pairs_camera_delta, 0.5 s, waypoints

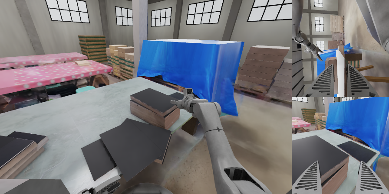R 253 34 878, 1 -4 100, 100 -1 -1, 119. L -133 392 540, 74 -18 65, -12 92 38, 40. Base. Camera 665, 1 -88 -47

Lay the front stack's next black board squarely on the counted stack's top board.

R: position x=+0 y=+0 z=+0 | L: position x=+18 y=+13 z=+16 rotation rx=+2.9 ry=+2.5 rz=-3.3 grip=+1
